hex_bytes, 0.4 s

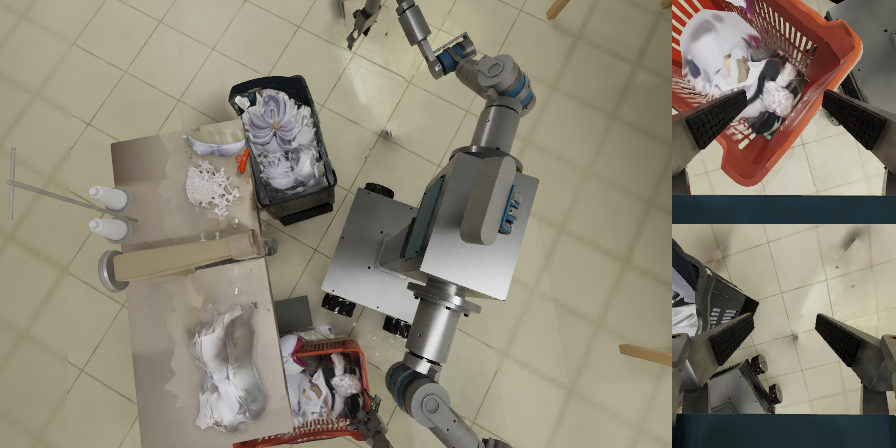R 86 1317 960, -15 98 15, 70 0 71, 79. L 80 1498 -453, -27 93 26, 72 1 70, 91. Base. Camera 1394, 0 99 16, 100 0 0

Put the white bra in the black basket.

8008008008008008002368008008008008008000007B2812883
